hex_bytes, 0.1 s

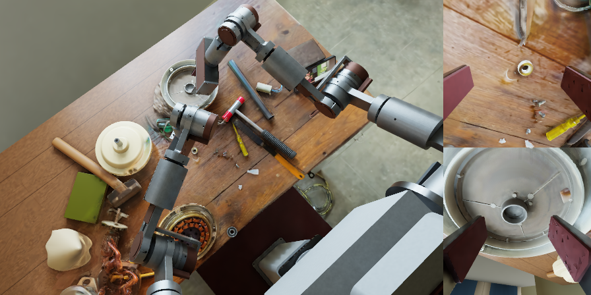R -88 1124 541, -36 93 -1, 2 0 -100, 58. L -103 1148 320, 1 100 -1, 43 0 90, 84. Camera 1206, 0 96 27, 100 0 0

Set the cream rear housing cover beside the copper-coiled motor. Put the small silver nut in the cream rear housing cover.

8008008008008008005377E282C8017EE8097F0000
